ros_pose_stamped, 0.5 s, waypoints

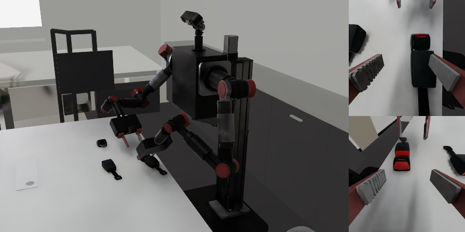R 369 -49 66, -15 81 -57, 98 19 0, 70. L 357 102 63, 15 -68 -72, -98 -22 0, 70. Base. Camera 833 1663 855, -35 -87 -34, -93 37 0
right_pose: {position: {x: 0.3691, y: -0.0491, z: 0.0663}, orientation: {x: -0.563, y: -0.682, z: -0.298, w: 0.358}}
right_gripper: {position: 0.0700}
left_pose: {position: {x: 0.3571, y: 0.1024, z: 0.0632}, orientation: {x: 0.723, y: -0.580, z: 0.292, w: 0.236}}
left_gripper: {position: 0.0697}
base: {forward: 0.0000, left: 0.0000, turn_left: 0.000}

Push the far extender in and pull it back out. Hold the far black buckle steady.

right_pose: {position: {x: 0.4738, y: -0.2149, z: 0.0616}, orientation: {x: -0.583, y: -0.667, z: -0.304, w: 0.351}}
left_pose: {position: {x: 0.4868, y: 0.0812, z: 0.0614}, orientation: {x: 0.708, y: -0.598, z: 0.287, w: 0.243}}
left_gripper: {position: 0.0700}
